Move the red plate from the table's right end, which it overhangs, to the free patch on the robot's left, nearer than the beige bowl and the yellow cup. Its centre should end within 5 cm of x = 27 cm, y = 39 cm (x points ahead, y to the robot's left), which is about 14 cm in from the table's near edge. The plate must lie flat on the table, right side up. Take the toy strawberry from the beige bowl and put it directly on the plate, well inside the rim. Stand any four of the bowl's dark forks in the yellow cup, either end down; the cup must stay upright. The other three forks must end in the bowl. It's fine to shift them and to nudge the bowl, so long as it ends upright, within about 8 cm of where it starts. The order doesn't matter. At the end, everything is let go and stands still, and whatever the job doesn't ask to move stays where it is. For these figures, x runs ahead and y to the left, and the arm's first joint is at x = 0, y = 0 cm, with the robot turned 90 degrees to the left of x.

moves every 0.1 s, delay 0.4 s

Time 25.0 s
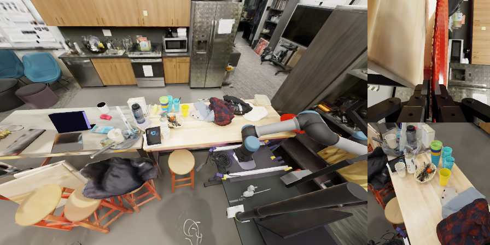C549 R793719431441520578488402516003

R499472500
R499485500
R500491500
R500494500
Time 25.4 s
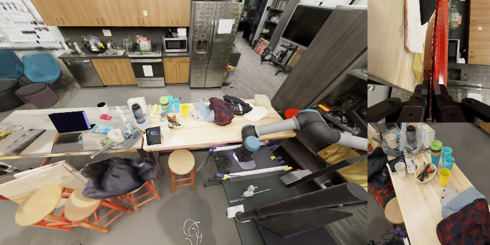C549 R793703431441520578488402516003

R500496500
R500498500
hold
hold
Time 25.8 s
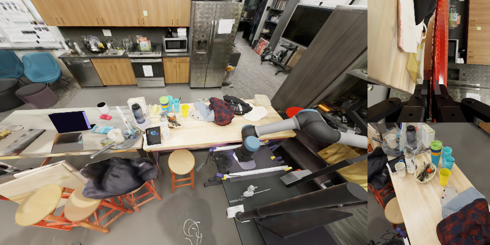C549 R793700431441520578488402516003

hold
hold
R497501503500499500497
R488500512500494500497
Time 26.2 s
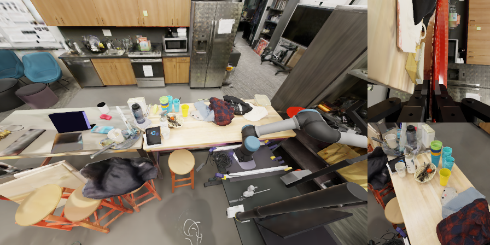C549 R793699431441520578488402516003

R475498525500487498497
R457496540499477497497
R439494554499467496497
R421492564499457494497
R405490570500447493497
R392488570500439493497
R414491552500451494497
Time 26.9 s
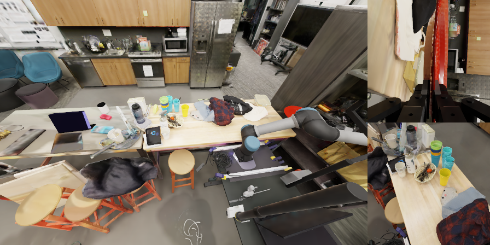C549 R786698438432521570485402514003

R409490547500446494497
R405488542501440494497
R397485539501430494497
R393481536501421495497
